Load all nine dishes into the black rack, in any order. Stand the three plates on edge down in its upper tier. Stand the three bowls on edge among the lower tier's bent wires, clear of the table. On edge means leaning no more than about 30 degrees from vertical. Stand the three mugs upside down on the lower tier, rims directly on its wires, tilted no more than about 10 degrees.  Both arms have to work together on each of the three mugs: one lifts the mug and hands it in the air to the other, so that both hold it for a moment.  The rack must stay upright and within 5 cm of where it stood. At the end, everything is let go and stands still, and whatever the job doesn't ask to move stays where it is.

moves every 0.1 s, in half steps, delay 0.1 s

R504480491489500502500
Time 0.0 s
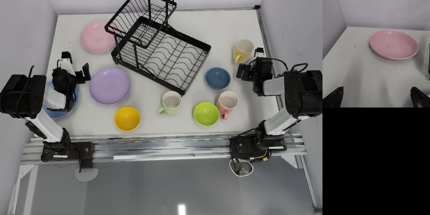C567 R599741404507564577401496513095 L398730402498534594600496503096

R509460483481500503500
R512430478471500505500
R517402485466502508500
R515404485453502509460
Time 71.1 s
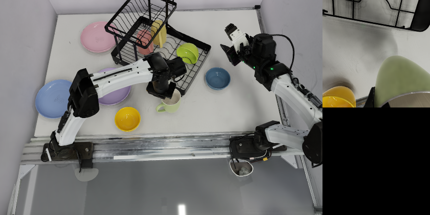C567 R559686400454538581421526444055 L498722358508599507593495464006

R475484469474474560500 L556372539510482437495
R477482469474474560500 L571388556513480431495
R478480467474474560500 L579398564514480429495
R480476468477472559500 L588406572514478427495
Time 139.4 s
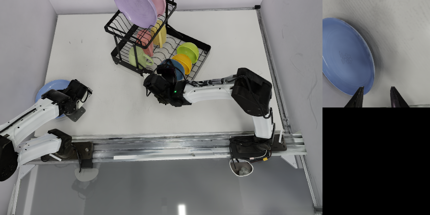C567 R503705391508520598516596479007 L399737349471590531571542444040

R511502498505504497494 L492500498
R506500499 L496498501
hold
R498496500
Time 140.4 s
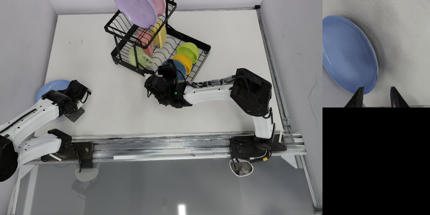C567 R505706391511517598518597482007 L397737349468589532569545444040

R491504513509506498494 L490530512500500500500
R499510516508504500494 L491528517
R504514521506502503494 L493530517
R510520524 L494526519
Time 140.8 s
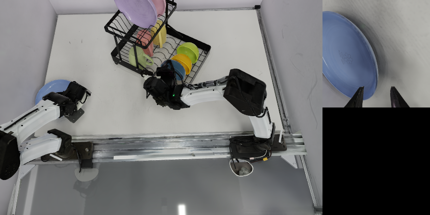C567 R503708391512513598519597485007 L395742350466589531569545444040

R513528527 L497524518
R516532534 L499520518
R516536534 L501520515
R509538528 L502518513
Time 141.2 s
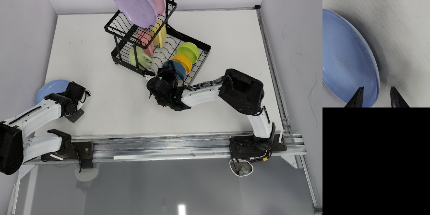C567 R506712394515512598519597486007 L393745351466589531568546444040

R504538523 L502518511
R494538511 L502516511
R487536502 L502516509
R485528493 L503514507499500494485
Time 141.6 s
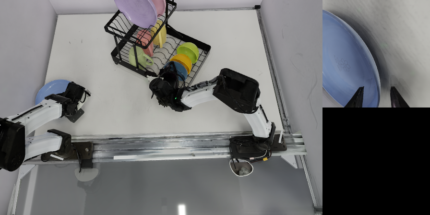C567 R507718395515511598519597486007 L393747352466588532568547444040

R484522489 L505514505499500494485
R487512493 L505510505499500494480
R489506494499498506494 L506508503499500494490
R492504498 L506506501499500494493
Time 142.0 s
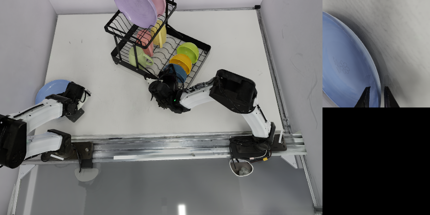C567 R506720394514512598520597486007 L392748353466588532568547444016

R496504501 L506506499
R495502503 L506506499
R495500503 L506506499
R495500503500500502524 L504504499499500496494
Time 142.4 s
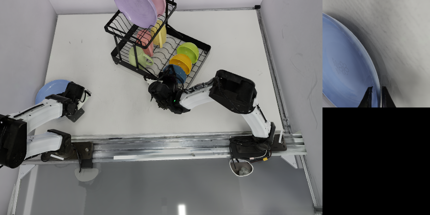C567 R506721394514512598519597485007 L393748353467589532569546444016

R493498503500500502524 L502504500498500498494
R493496503500498502521
R496498501
hold
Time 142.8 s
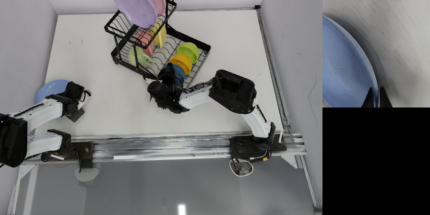C567 R505720394514512598518597485030 L393749353468590531569544443010

hold
L500498500502500502490
L500498500502500502490
L500498500502500500495
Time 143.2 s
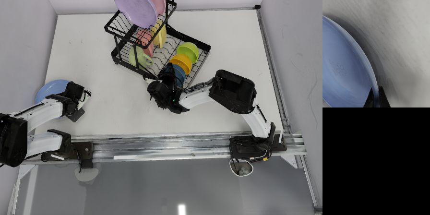C567 R505720394514512598518597485030 L393749353468589531569545443007

L500498500500500500495
L500498500500500502495
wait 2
R498494477 L498474500
R496484456 L498452500
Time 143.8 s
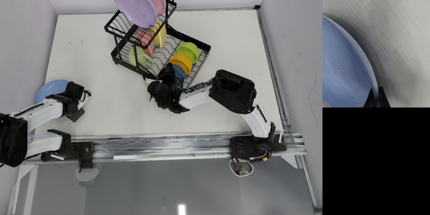C567 R505721394514512598518597485030 L393749353468589531569545443007

R495468440 L502430502
R498446435 L503418507504500501495
R522416451505506505500 L507428507
R543392469508508510500 L509438508502500498495
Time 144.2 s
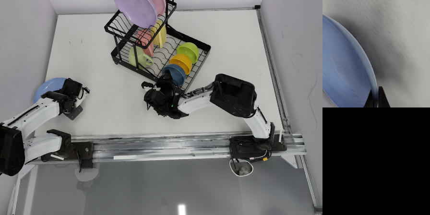C567 R502721385509515598524596483030 L394740354469589533569545443006

R571396489508508510500 L512446510504498499495
R594416498507508507500 L513448515509498498495
R605440504506508501500 L517446519511498496495
R605460514504508501500 L521440527516496493495
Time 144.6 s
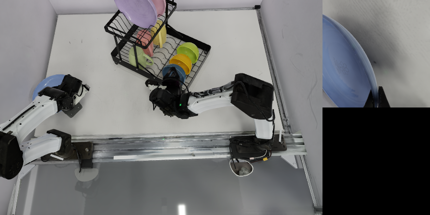C567 R512709382509514599520597484030 L395734354469589533568544442006

R602472520504508503500 L528434532518496491495
R600478519503506505500 L534430537520496490495
R570480516503504505500 L525444531518496491495
R559480513503502507500 L530438536522494490495
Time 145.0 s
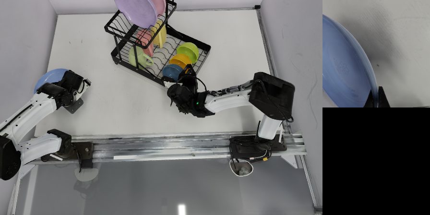C567 R528707384513513598522596484030 L400727357473588538570545444006

R551482512505500507500 L539430540525494488495
R563488512503500507500 L551414551531496486495
R551486512503502505500 L538426546527494489495
R527480509503500507500 L534430547527492489495
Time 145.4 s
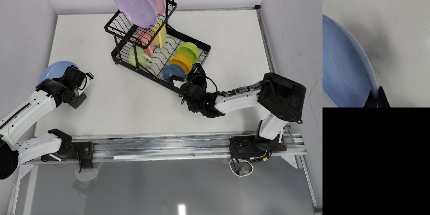C567 R536708386514514598522596484030 L407719362479586546572545448006

R507480505505500507500 L536430548527492489495
R504488503503500505500 L548418556533494488495
R508490502 L541422551531494490495
R508492502 L540420555533492488495
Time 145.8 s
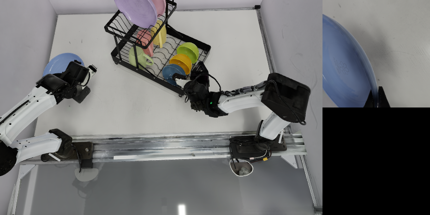C567 R536706386513513598520597485030 L413713366484584553574546450006

R508494502 L542418557536490484495
R506492501 L553406565540492483495
R504494501 L546416560538492485495
R502496500 L548410560540492483495
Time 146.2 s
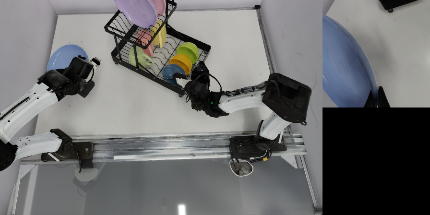C567 R537705386513512598519597485030 L420706371488579560576546455006

L548408560540490481495
L557398566543490480495
L548406560538490481495
L550406560541490479495
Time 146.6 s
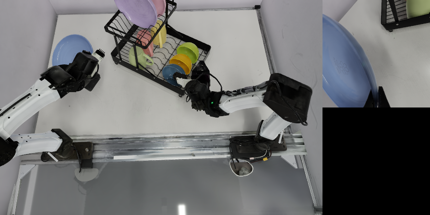C567 R537705386513512598519597486030 L427699376492573568579546460006

L550404556541490479495
L560392560543490476495
L551400555539492479495
L549398554541490477495
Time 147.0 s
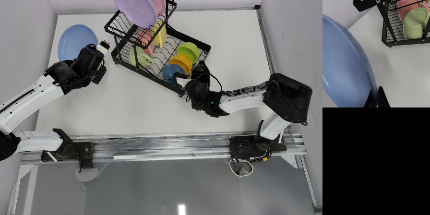C567 R537705386513512598519597486030 L434691381496566575582545465006

L549396554541490477495
L559386556544490474495
L549396550539490475495
L550394548541490475495
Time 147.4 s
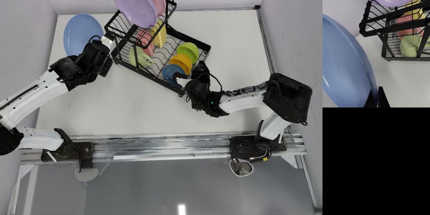C567 R537705386513512598519597486030 L442684386500558582585544469006

L550390548542490473495
L561380552544490472495
L550390546540490473495
L549388542540490471495
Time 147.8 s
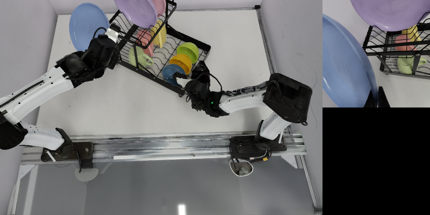C567 R537705386513512598519597486030 L450676391503548588587541475006

L549388540540490471495
L559378544543490467495
L550390538538490471495
L550390536539490469495
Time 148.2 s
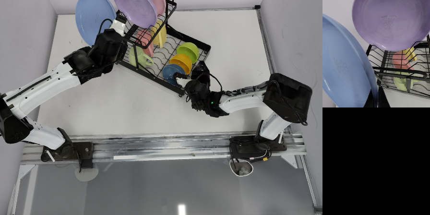C567 R537705386513512598519597485030 L458668396505538592590537480006

L550386534541490467495
L560376538544490464495
L545392529539492469495
L550396528539492465495
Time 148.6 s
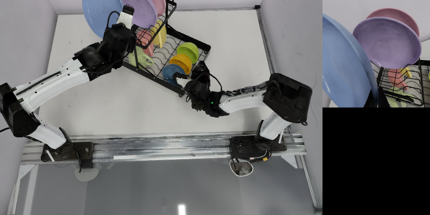C567 R537705386513512598519597485030 L467661400506527596594531485006

L554398529542490463495
L554400527540492463495
L560426526539492459495
L551448522535494458495
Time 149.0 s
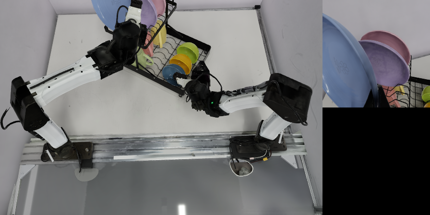C567 R537705386513512598519597485030 L476657404507515599597523490006

L543456520535492458495
L532458514527494464495
L521468508522496468495
L512474502519496473495
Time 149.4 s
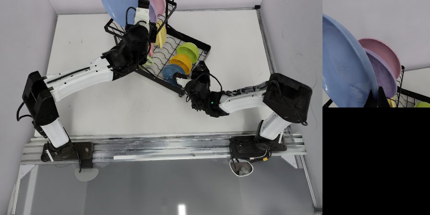C567 R537705386513512598519597485030 L482658407506506600599512493006

L510480502517498475495
L512488502514498478495
L512492502512500480495
L512492500510500481495
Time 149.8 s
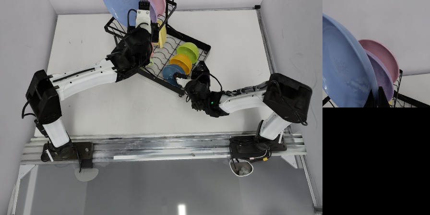C567 R537705386513512598519597485030 L484659408505501600600507495006

L510490500510500481495
L510490500510500481495
L510488500509500483495
L506486499509500485495
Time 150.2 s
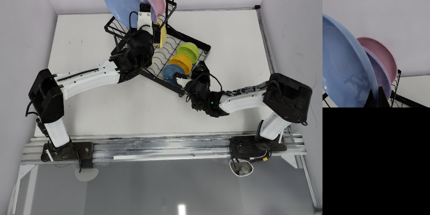C567 R537705386513512598519597485030 L485661409504500600600504496006

L505482497509502487495
L503478496509502487495
L503478496509502487495
L505476497509502487495
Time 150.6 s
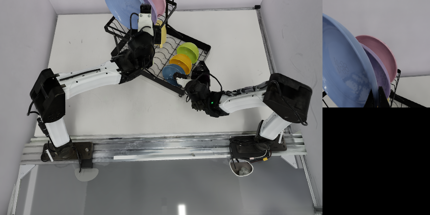C567 R537705386513512598519597485030 L485662409504499600600503496006

L505478497506502489495
L503484496503502493495
L502490498
L500492500
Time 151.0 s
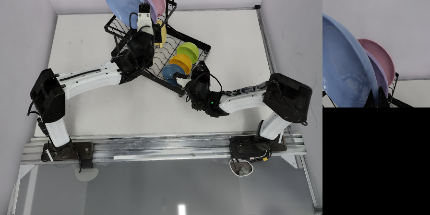C567 R537705386513512598519597485030 L485660408505497600600499495006

L500494500
L500494500
L500494500
L500494500
L500494500
L500494500
L500494500
L498494500
L498496500
hold
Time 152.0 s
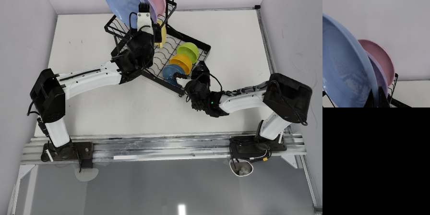C567 R537705386513512598519597485030 L485659408505497600600498495006

hold
L500516502500494500495
L502536502502488500495
L502552500502490500495
L502568498500492500495
L499574496499494504495
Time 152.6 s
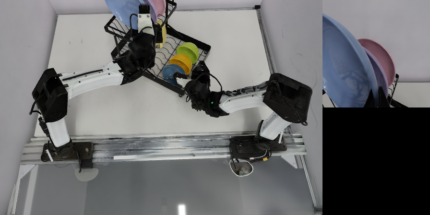C567 R537705386513512598519597485030 L486662408502496600600496498006

L495572495499496504495
L497562495
L499556496
L500544498
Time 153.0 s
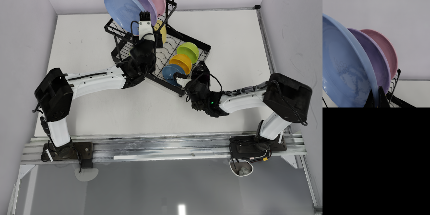C567 R537705386513512598519597485030 L485668408500495600600495499006

L500538498
L500534500499498506517
L500536498497498507517
L500538500496498509516
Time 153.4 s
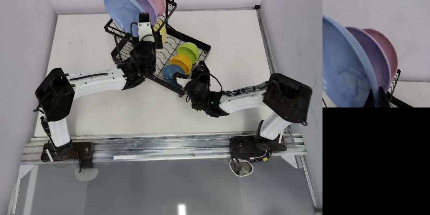C567 R537705386513512598519597485030 L485667408500494600600493500021

L502542500494500511500
L502542500494500511500
L504536501494500509500
L504524501497500506500
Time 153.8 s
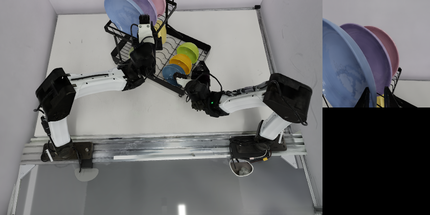C567 R537705386513512598519597485030 L485671407500495600600496500022

L502508500
hold
L499496475
L499498451
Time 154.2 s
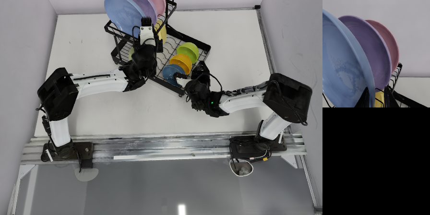C567 R537705386513512598519597485030 L485673407500496600600498500022

L497488432
L493464431
L491446443503500493500
L485420448506500491500
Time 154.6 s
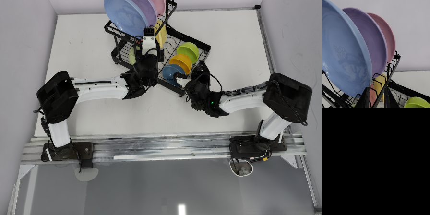C567 R537705386513512598519597485030 L487675398501498600600501499022

L474406454503496493500
L476422467
L480440478
L485458493
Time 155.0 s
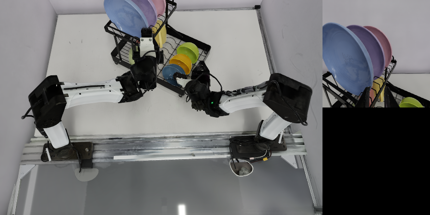C567 R537705386513512598519597485030 L485667392501496600600498499022

L490470498
L492468500
L492466498
L492468498
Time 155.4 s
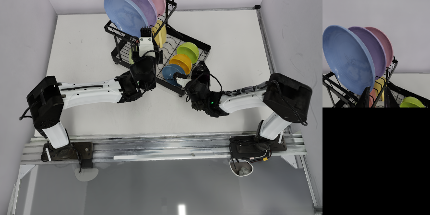C567 R537705386513512598519597485030 L485667392500497600600500500022

L492472498
L492480498
L496492501
hold
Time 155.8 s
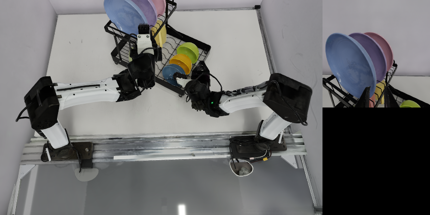C567 R537705386513512598519597485030 L484663391500496600600497500022

L502506500
L504506501
L504506501
L502506502
L502506500
L502506500
L502506500
L502506500
L502506500
L502506500
L502506500
L502506502
L502506500
L502506500
L502504500
L502504500
L502506502
L502504500
L502504500
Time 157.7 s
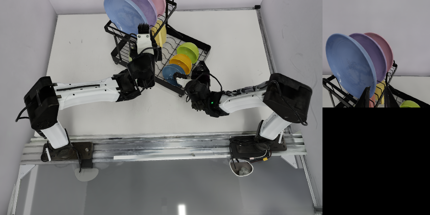C567 R537705386513512598519597485030 L484663392500496600600497500022

done
